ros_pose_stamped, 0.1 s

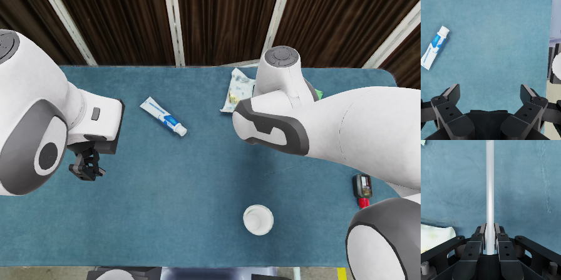R 526 -129 89, -4 -7 -100, -99 -14 5, 11. L 327 246 317, 0 -3 -100, -100 -3 0, 85. Camera 165 8 872, 36 2 -93, 10 -100 1
right_pose: {position: {x: 0.5263, y: -0.1294, z: 0.0894}, orientation: {x: 0.756, y: -0.653, z: 0.008, w: 0.038}}
right_gripper: {position: 0.0113}
left_pose: {position: {x: 0.3275, y: 0.2464, z: 0.3169}, orientation: {x: 0.717, y: -0.697, z: 0.008, w: 0.010}}
left_gripper: {position: 0.0849}

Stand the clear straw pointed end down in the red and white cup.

right_pose: {position: {x: 0.5207, y: -0.1331, z: 0.0984}, orientation: {x: 0.758, y: -0.651, z: 0.005, w: 0.037}}
right_gripper: {position: 0.0111}
